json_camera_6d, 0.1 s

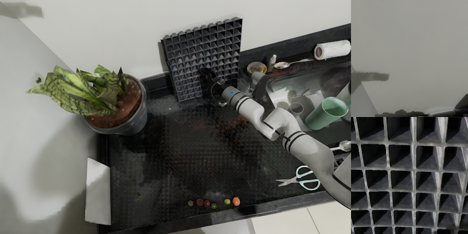R 110 -163 721, -51 -58 63, 20 63 75, 42. L -297 -221 292, 9 -24 97, 99 -9 -11, 62. Camera 718, -17 -42 -89
{"right": {"position": [0.110, -0.163, 0.721], "rotation": [0.833, -0.513, 0.207, 0.204, 0.633, 0.747], "gripper": 0.042}, "left": {"position": [-0.297, -0.221, 0.292], "rotation": [-0.115, -0.967, -0.228, 0.990, -0.091, -0.111], "gripper": 0.062}}

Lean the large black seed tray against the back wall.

{"right": {"position": [0.120, -0.148, 0.704], "rotation": [0.836, -0.509, 0.206, 0.203, 0.634, 0.747], "gripper": 0.042}, "left": {"position": [-0.297, -0.221, 0.292], "rotation": [-0.115, -0.967, -0.228, 0.990, -0.091, -0.111], "gripper": 0.062}}
